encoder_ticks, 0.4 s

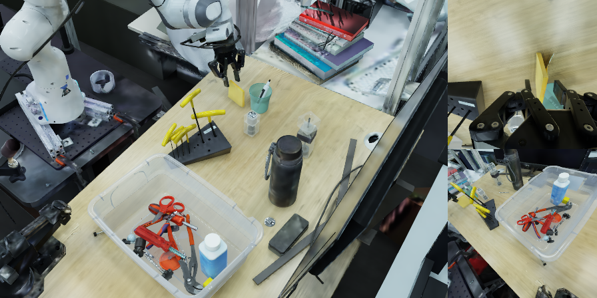R joints 24 22 27 -127 -56 144 109, 392 410 82, 34 -10 -94, 26 96 -1, 42. Camera 1146 -578 1152, -41 51 -75, 78 62 0
2319,2299,2351,609,1414,3688,3286,42

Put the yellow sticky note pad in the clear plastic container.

2324,2362,2329,645,1374,3702,3310,1
